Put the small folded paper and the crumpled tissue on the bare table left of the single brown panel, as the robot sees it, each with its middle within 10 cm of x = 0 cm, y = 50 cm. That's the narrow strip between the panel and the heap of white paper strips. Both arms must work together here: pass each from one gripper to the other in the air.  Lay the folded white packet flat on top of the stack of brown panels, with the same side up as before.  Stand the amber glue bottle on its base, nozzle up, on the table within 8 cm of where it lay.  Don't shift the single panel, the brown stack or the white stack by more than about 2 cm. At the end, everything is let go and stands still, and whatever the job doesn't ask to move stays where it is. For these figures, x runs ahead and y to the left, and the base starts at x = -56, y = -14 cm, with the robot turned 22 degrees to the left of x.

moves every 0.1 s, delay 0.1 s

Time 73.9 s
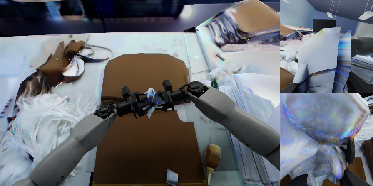C558 R512646323405520477483525595034e630628249 L518635326595479523517475405053e408638222 E500558

L500499499500500500504
hold
hold
hold
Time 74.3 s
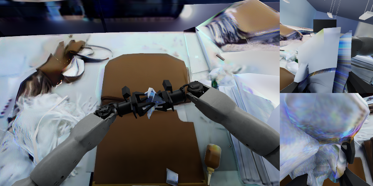C558 R512646323405520478483525595034e630628249 L518635326595479523518475405053e408638222 E500558

hold
L501499499500501500504
hold
hold
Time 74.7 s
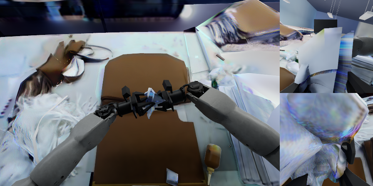C558 R512646323405520478483525595034e630628249 L518635326595479523518475405051e408638222 E500558

hold
R500499501500500499540 L501500498
R501500503499500499540 L501500497
R501499503499500499534 L501500498500501499504
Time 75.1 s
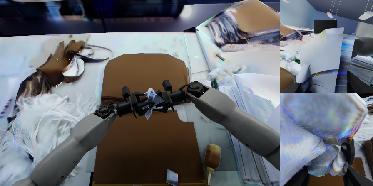C558 R512646324405521478484525595065e630628249 L518635325595479521516475404049e408638222 E500558

R501498499500499500515 L499500503
R507496501501498500506 L489502502497497503500
R512495501501496499500 L481505500495495505500
R520492502503494499500 L470511494492494509500
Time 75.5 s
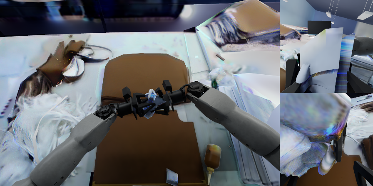C558 R513647323405521476482526595079e631627250 L516635324595482523518473405049e405636220 E500558

R527490503505494498500 L464516492490493511500
R524492504504495498500 L471514491492494509500
R515493497504494497500 L472515490492494509500
R506493490506491497500 L471517489490493510500
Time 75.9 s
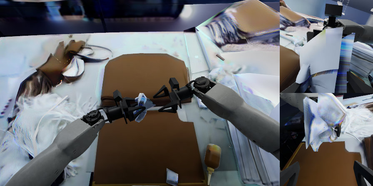C558 R522644325407525472477521595079e634624251 L505641321594497533530465411049e395628213 E500558

R503494488505491497500 L473515489492495508500
R497493484505491497500 L471517490492494509500
R494494481506491497500 L469518490490493510500
R494494481505491497500 L474513490492494509500
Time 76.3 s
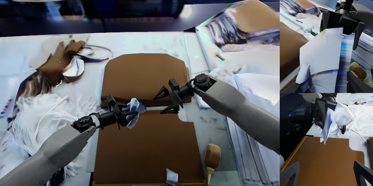C558 R520643319412531464467515593079e635622254 L495647317591513540542459419049e387621206 E500558

R492494480505491497500 L472517489491494510500e484479483
R491494479506491497500 L470518489490493510500e485478483
R492493480506491498500 L474514489492494508500
R491494479505491497500 L473518486491495510500
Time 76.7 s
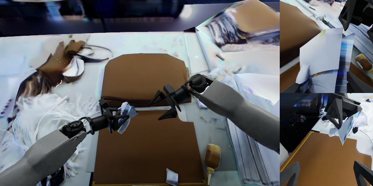C558 R516642311418537457458510590079e635621255 L485654313585529545553456428049e380613201 E500558

R490494478506490497500e495501504 L470518488490493511500
R492495481505491497500e495502503 L473514491492495509500
R491496479505491498500 L473515489491495509500
R492498477505491497500 L470517488490493510500
